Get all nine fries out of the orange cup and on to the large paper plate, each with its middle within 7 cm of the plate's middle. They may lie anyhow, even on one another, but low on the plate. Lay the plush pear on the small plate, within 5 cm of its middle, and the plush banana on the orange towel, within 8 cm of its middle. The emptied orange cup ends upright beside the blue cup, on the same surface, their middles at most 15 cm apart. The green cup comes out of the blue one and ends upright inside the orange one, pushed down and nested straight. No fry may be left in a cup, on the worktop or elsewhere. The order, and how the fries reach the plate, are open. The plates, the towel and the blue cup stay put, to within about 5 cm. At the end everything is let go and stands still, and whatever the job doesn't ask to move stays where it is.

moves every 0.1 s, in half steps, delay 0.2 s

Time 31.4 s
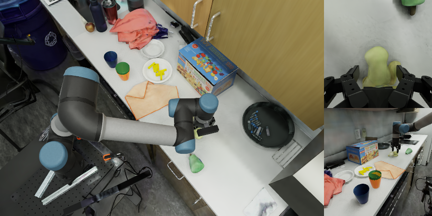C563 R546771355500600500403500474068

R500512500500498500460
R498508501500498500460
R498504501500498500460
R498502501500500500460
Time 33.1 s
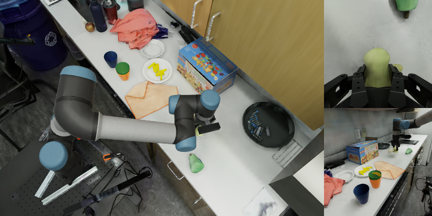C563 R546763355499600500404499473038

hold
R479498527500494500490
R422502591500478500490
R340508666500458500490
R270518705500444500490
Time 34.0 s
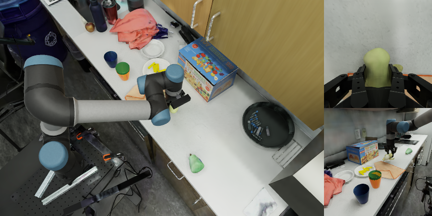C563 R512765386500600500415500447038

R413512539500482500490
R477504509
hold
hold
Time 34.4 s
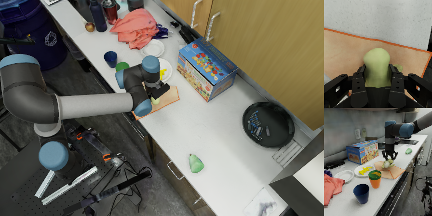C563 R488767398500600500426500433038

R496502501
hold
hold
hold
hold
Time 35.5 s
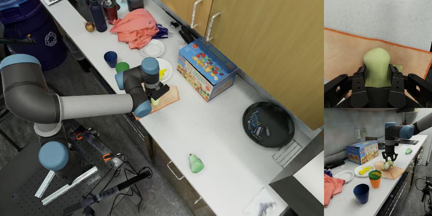C563 R488771398501600500426500432038

R498514501501500502540
R498512501499500502540
R498508501499500502540
R500506500498500501538
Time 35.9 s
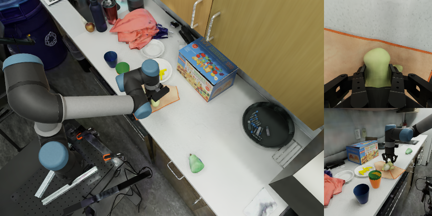C563 R488774399500600500426500432043

R500504500500500500525
R500504500500500500511
R499468498
R501430498
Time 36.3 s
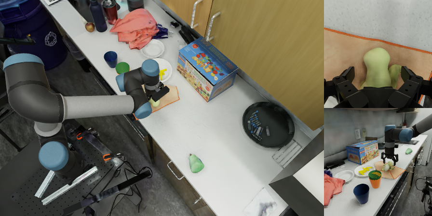C563 R488774399500600500426500432085

R502398499
R502396499
R502432499
R502468499
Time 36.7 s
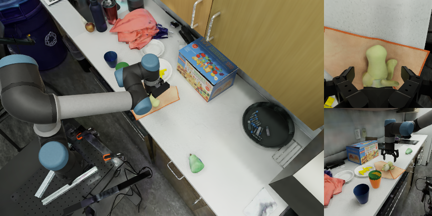C563 R488763398500600500426499432085

R502496499
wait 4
R519498486500502500500
R566498448500510500500
R628500388500520500500
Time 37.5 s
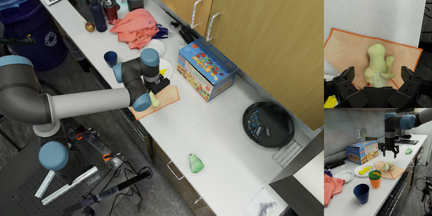C563 R488757398500600500426500432085

R678504322500528500500
R696508263501534502500
R628508330501524502500
R616510309501526502500
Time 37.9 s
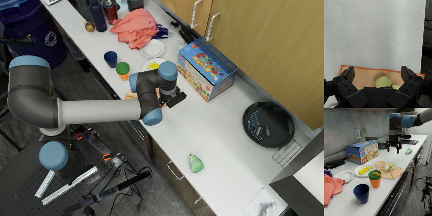C563 R511756376501600500418500442085

R606512281500526500500
R593512301501524502500
R564514317501520502500
R546512339501518502500
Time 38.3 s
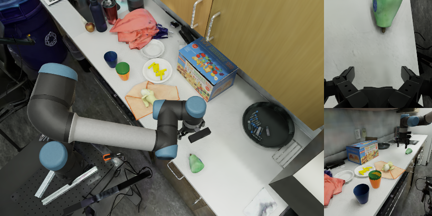C563 R534757338501600500410501457085

R544512334500518500500
R516510425501508502500
R503508482
R500506500
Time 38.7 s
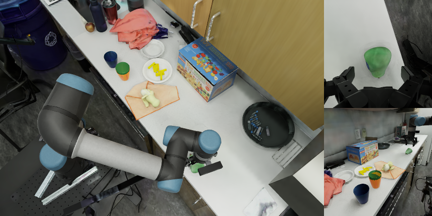C563 R542758311501600500406501467085

R498506501
R499506502
R499506502
R500504500
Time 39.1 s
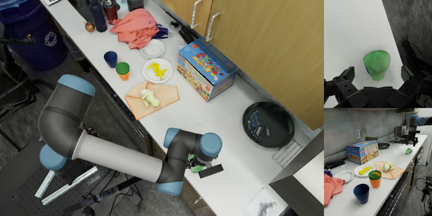C563 R542758310500600500406500467085

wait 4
R502510499
R502522499
R504530499
R502530499
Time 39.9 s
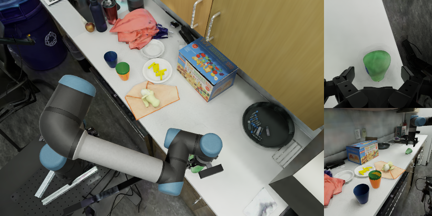C563 R543759310500600500406500467085

R504530499
R502530499
R502530499
R500530500
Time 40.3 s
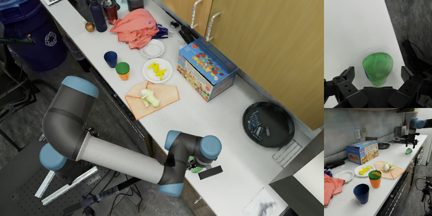C563 R543765309500600500406500467085

R500530500
R500530500
R500530500
R500532500
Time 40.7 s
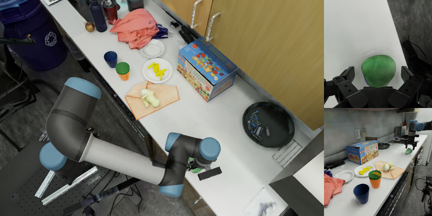C563 R543770309500600500406500467085

R498526501
R498520501
R498510501500498500460
R500508500500498500460
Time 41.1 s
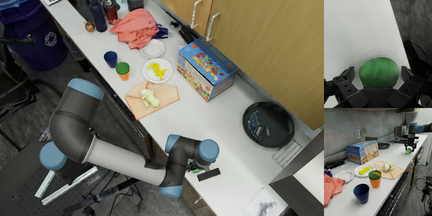C563 R543774309500600500406500467085

R500504500500500500460
R500502500500500500460
R498502501500500500460
R498502499500500500460
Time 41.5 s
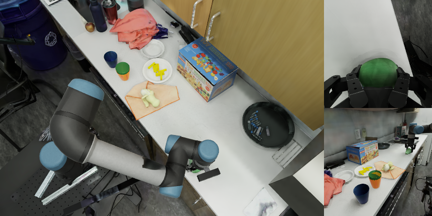C563 R544775309500600500406500467055

R493462510500496500460
R485418521500488500490
R469400551500484500490
R456414571499484498490
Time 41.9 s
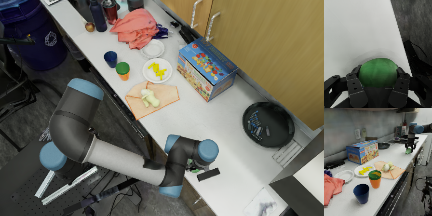C563 R543773310499600500406500465055

R446428586499484498490
R444428587499484498490
R442430589500484500490
R442430589499484498490
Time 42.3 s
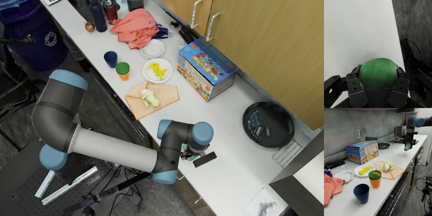C563 R535758322499600500410500456055

R442432589499484498490
R442430589499484498490
R440432590500484500490
R442430587500484500490
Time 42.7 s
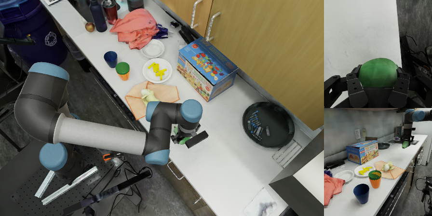C563 R525747338500600500415500447055

R462452557499490498490
R484474525
R499492502
R501492502
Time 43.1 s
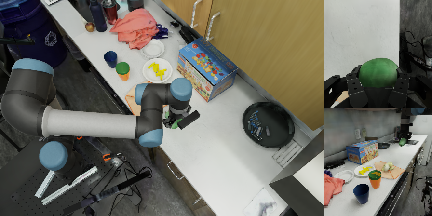C563 R516738351499600500420499441055

R500492500
R500492500
R498494501
hold
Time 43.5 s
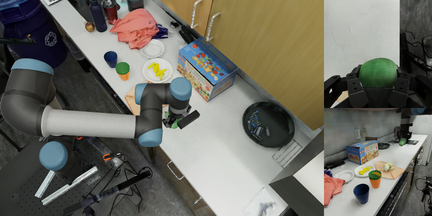C563 R516737351500600500420500441055

hold
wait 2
R504502515500496500490
R515506558500488500490
R527514623500476500490
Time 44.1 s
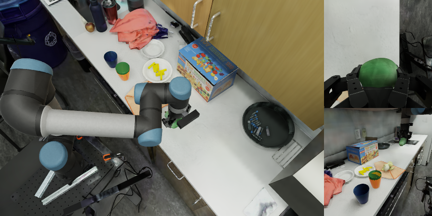C563 R516737351500600500420500440055

R530524691500464500490
R518538751500454500490
R491550798500448500490
R485540704501466502490
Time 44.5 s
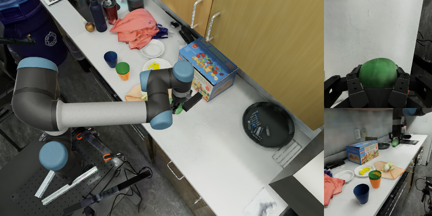C563 R520739375500600500430500428055

R463546719501464502490
R430560744499460502490
R436552720500464500490
R411558706498466501490
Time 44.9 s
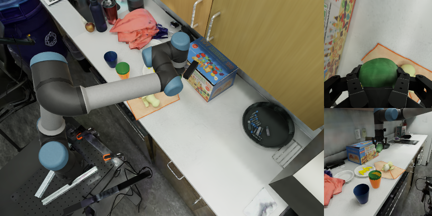C563 R516746417500600500450500413055

R391562702500466500490
R400556682500470500490
R404552644500474500490
R411544617500478500490
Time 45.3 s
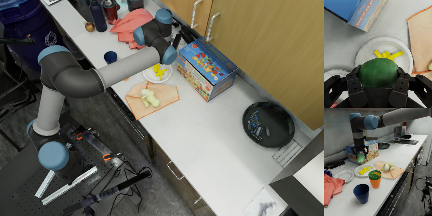C563 R499756458500600500472500404055

R407546618498478501490
R457526552499492502490
R491512513
R500508500
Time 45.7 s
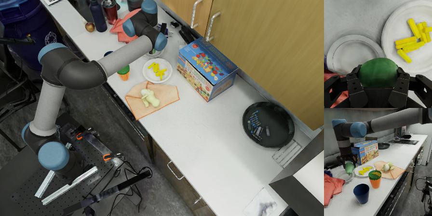C563 R484762478500600500485500401055

R502508499
R502508499
R502508499
R502506499
R502504499
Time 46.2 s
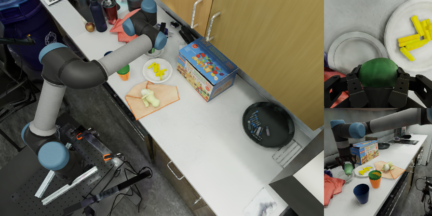C563 R483763479500600500485500401055

hold
hold
hold
R506506507
